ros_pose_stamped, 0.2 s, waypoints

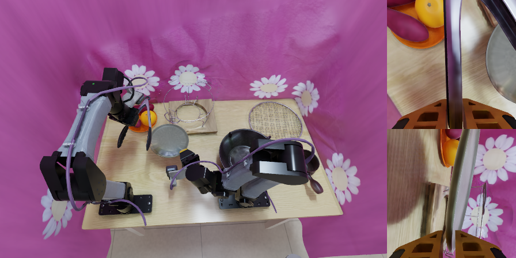R 173 5 99, 86 45 -26, 23 12 97, 6. L 268 194 205, 27 -12 -96, -44 -90 -1, 8. Camera -199 -13 848, 54 -4 -84, -5 -100 1
right_pose: {position: {x: 0.1727, y: 0.0046, z: 0.0986}, orientation: {x: 0.411, y: 0.678, z: 0.521, w: 0.316}}
right_gripper: {position: 0.0059}
left_pose: {position: {x: 0.2679, y: 0.1943, z: 0.2055}, orientation: {x: 0.963, y: -0.226, z: 0.146, w: 0.030}}
left_gripper: {position: 0.0075}

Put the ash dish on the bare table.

right_pose: {position: {x: 0.1450, y: 0.0133, z: 0.0748}, orientation: {x: 0.401, y: 0.719, z: 0.485, w: 0.295}}
right_gripper: {position: 0.0000}
left_pose: {position: {x: 0.2681, y: 0.1953, z: 0.2058}, orientation: {x: 0.964, y: -0.221, z: 0.147, w: 0.026}}
left_gripper: {position: 0.0000}
